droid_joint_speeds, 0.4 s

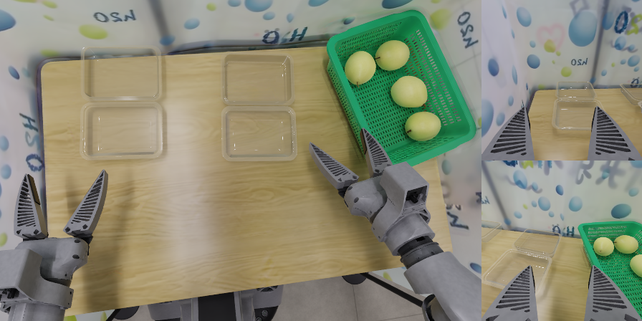R joints -96 -12 35 -170 30 -72 13, 380 -272 149, 79 15 -59, 19 -98 2, 105. L joints 128 -3 -8 -163 -5 18 -6, 339 256 157, 92 -1 -39, -1 -100 0, 119. Base. Camera 290 -6 712, 11 -11 -99, -7 -99 10

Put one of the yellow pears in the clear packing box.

[0.54, -1.32, 0.32, 0.79, 1.94, -0.24, -0.96, 0.12, 0.00, 0.00, 0.00, 0.00, 0.00, 0.00, 0.00, 0.01, 0.000, 0.000, 0.000]
